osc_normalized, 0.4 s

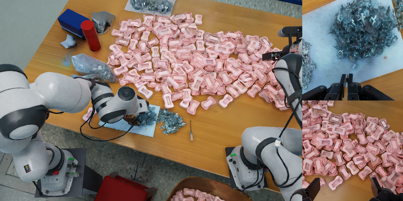R 348 -530 407, 47 1 -88, 1 -100 0, 90. L 198 112 58, 1 3 -100, -57 -82 -3, 8. Camera -227 12 1225, 43 -1 -90, -3 -100 0

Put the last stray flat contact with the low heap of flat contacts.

[0.000, 0.000, 0.000, 0.000, 0.000, 0.000, -1.00, 0.193, 0.239, -0.023, 0.005, -0.006, 0.002, 0.99]
